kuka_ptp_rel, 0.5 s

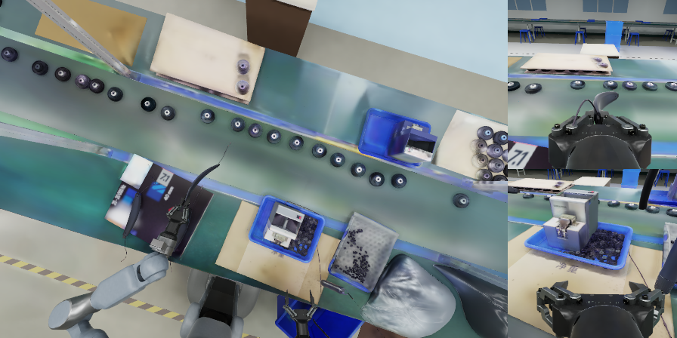R joints -117 72 69 135 25 -29 -31, 301 -326 97, 78 23 -58, 27 -96 -1, 103. L joints 46 -29 -1 -122 -78 21 -46, 571 276 179, 90 0 -43, 1 -100 2, 10. Camera 725 27 1082, 5 1 -100, 30 -95 0

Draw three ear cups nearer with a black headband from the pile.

L: PTP_REL {A1 -29.63, A2 -9.16, A3 24.31, A4 14.80, A5 17.92, A6 18.65, A7 9.26}
L: GRIP(0.0)
